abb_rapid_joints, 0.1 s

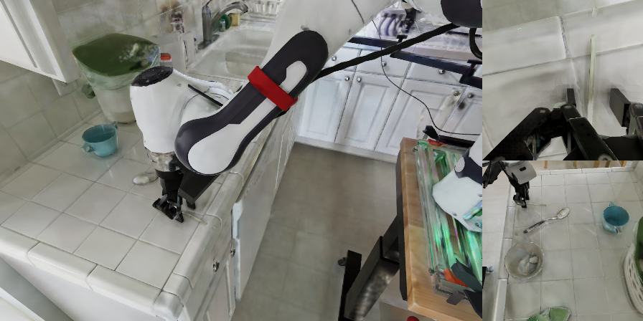R joints 23 46 1 -88 0 133 33, 644 281 12, -1 -1 -100, 18 98 -1, 42. Camera 370 615 537, 27 -70 -66, -93 -36 0
MoveAbsJ [23.1,46.2,0.6,-87.6,0.1,133.4,33.1], vmax, fine, tool0;
g_MoveTo 41.6;

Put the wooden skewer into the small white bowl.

g_MoveTo 29.7;
